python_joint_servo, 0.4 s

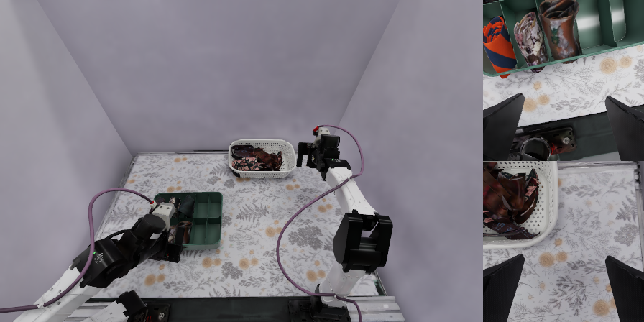R joints -6 105 91 -20 -2 -1, 522 -352 208, 83 -5 -56, -6 -100 0, 92. L joints -41 51 56 -61 -16 -23, 174 200 187, 59 -14 -80, -21 -98 1, 91. Camera -59 -36 854, 67 -2 -74, -2 -100 0
right.servo_j([-0.101, 1.841, 1.595, -0.353, -0.038, -0.015])
right.gripper.move(0.092)
left.servo_j([-0.710, 0.891, 0.981, -1.066, -0.280, -0.407])
left.gripper.move(0.091)

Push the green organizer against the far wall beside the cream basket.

right.servo_j([-0.101, 1.848, 1.597, -0.352, -0.038, -0.012])
left.servo_j([-0.747, 0.902, 0.868, -1.018, -0.410, -0.596])
left.gripper.move(0.092)
